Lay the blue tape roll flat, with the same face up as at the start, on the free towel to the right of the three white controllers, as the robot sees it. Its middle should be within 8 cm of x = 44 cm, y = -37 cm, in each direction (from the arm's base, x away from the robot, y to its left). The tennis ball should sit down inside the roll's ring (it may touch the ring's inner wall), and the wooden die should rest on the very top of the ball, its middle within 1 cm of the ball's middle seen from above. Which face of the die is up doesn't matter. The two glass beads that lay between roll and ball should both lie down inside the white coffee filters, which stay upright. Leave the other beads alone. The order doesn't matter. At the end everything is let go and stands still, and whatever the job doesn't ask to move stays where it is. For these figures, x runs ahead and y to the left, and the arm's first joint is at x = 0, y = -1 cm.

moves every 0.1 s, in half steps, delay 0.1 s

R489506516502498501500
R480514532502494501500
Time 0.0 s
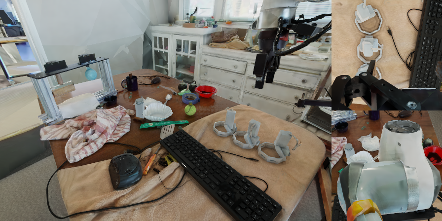C531 R584556381503599484428491432084e663461309

R465522554504490501500
R453528574504486501500
R447532587504486501500
R445534594504486501500
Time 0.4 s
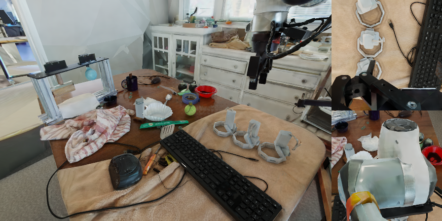C531 R579560388503599486431492428084e658460314

R442534596504484501500
R441534595504484501500
R453524576504486501500
R451524575503488503500
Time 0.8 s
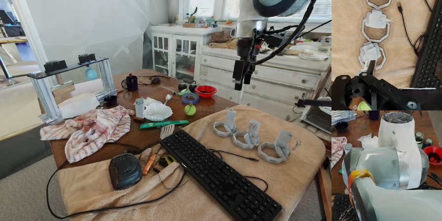C531 R572565400504599489435494424084e647461322

R448524576503486503500
R444526583503486505500
R452520569503488505500
R449524573503488505500
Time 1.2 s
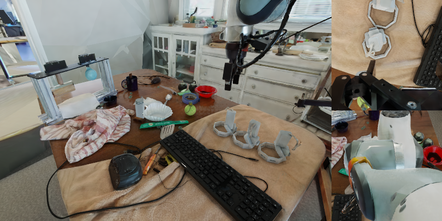C531 R567569409504600492440496420084e639463329

R446526576503488505500
R441528585503486505500
R452524571501488504500
R451526575503488505500
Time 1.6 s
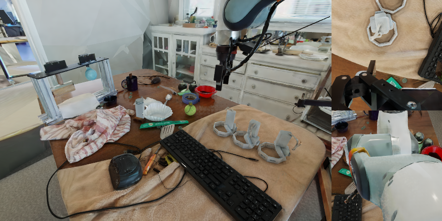C531 R560573418504600494445497417084e631466335

R447528580503488505500
R443528587505486506500
R451522573503488505500
R449526574503488505500
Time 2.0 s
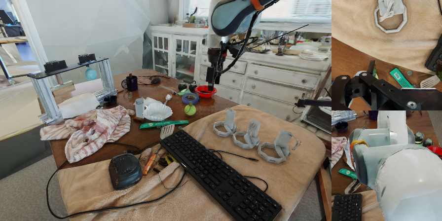C531 R555577428503600496450498414084e624471342

R446528578503488505500
R441530587503486505500
R449524573503488505500
R447532572503488505500
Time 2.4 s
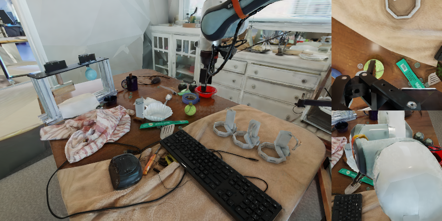C531 R548581439503600499455500411084e617478349

R445536571503488505500
R439542578502486507500
R449534566500488506500
R453540561501492504500
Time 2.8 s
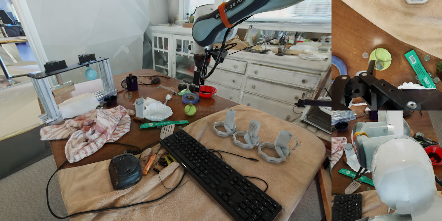C531 R543587447502600501460501409084e611486355

R459540555499494504500
R459538548499496504500
R462534543497496503500
R468528536497498503500
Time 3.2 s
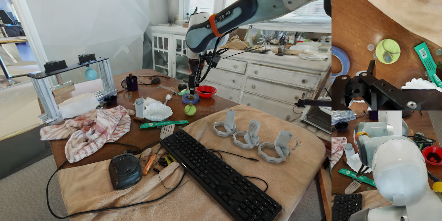C531 R539592453502600502461503408084e608492359

R476518526495498503500
R480514519495498503500
R481510515494498505500
R484510512494498505500
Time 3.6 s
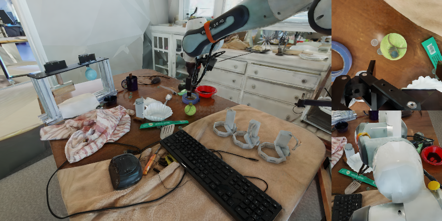C531 R536596457502600502460503408084e605498363

R485512510495496503500
R486512511495496503500
R487512509495498503500
R488506507495498503500
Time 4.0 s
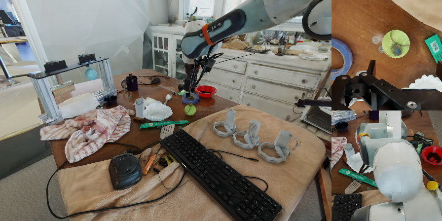C531 R535598458501600503461503408084e605500364

R491502503493498502500
R492498500493498502500
R492496500495498503500
R494496498495498503500
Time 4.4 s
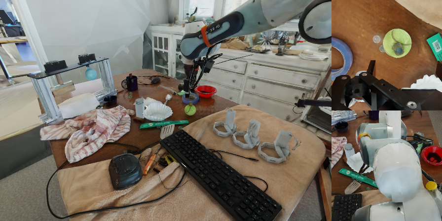C531 R535599459502600502461503408084e604502365

R494498498495498503500
R496498499
hold
hold
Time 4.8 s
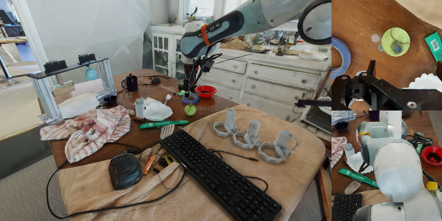C531 R534598459501600500461501408084e604502365

hold
hold
hold
hold
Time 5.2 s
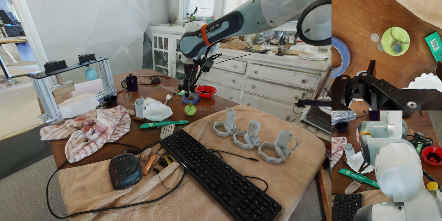C531 R534598459500600500462500408084e604503366

hold
R502502499500494500500
R502504499500490500500
R504512499500480500487
R506518502500470500487
R510524503500462500480
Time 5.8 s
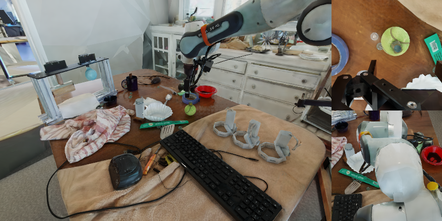C531 R534600458500600499472499404072e604504366

R511528505502458499489
R512528508502456499481
R512528510504456499489
R509526511506458500482
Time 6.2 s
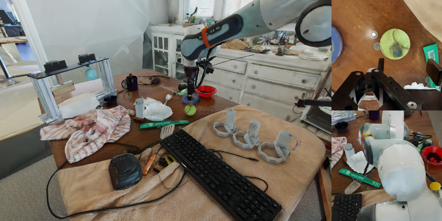C531 R535603458500600497491497400054e605505367

R509524513509460498490
R507528512509470498491
R505534510509480498500
R504538507509488498500
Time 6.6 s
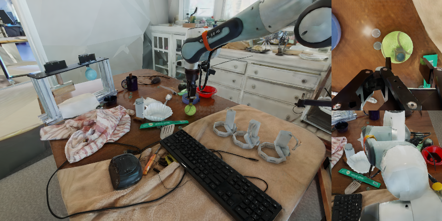C531 R536607459500600497507497400043e605506369

R504540507507494498500
R504530507507496498500
R503518509509496498500
R503508511509496498500
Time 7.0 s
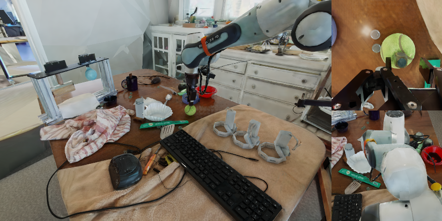C531 R536611458500600496509496400043e605508369

R503504511509498498500
R503502509508498500460
R503502509508498500460
R505504506506498500460
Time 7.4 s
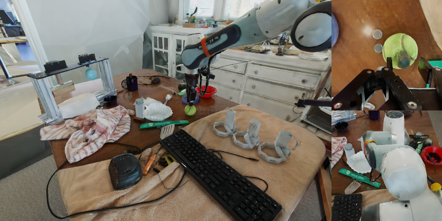C531 R536612460500600499510499400031e605508370

R506502500502500499470
R505500497501500498478
R504498495501502498482
R504482495500502500482
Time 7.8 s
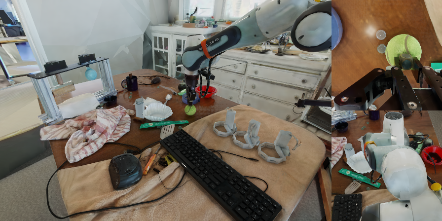C531 R536612460500600500511500401018e605508369

R506466495500502500482
R524458511500512500490
R545454526498520499490
R568470539498530499490
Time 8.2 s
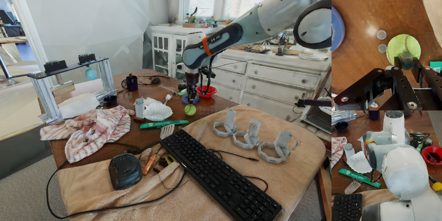C531 R539608463499600502506502400018e607506370

R583488545497536497490
R575500537497532497490
R568516533496534499490
R559526532496538501490
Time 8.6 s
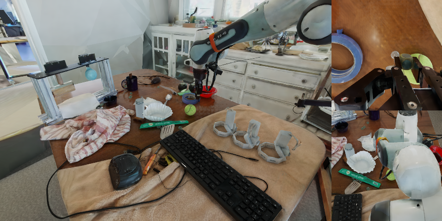C531 R552608470501600501490501401018e611505372

R546544528496530501490
R533556529498522501490
R516550524499512504490
R503552520499508504490
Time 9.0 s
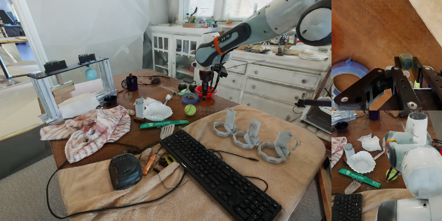C531 R559614473502600500481500402018e612506374

R495548515499506504490
R492544514
R489538516
R489530516
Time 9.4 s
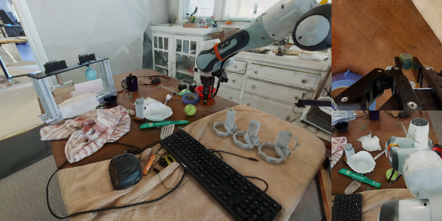C531 R560620473502600500480500402018e612509375

R489526517
R489522517
R487522517
R487524517
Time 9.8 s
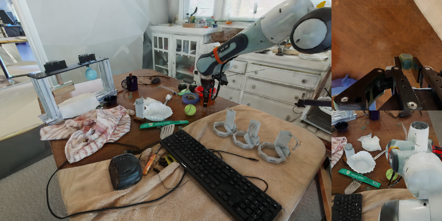C531 R561623473502600500480500402018e612511376

R487524517
R487518517
R485512516
R484508518
